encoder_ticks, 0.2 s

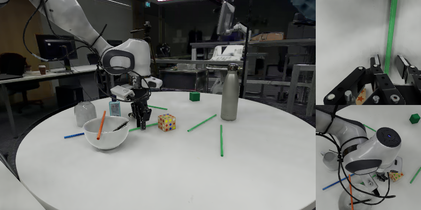R joints 41 47 -44 -112 51 138 -16, 599 -24 13, -1 0 -100, 31 95 0, 33. Camera 54 -564 326, 74 61 -28, 63 -78 -2
2509,2581,1551,775,2626,3613,1864,33

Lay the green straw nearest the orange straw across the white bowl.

2508,2584,1551,781,2626,3610,1866,33
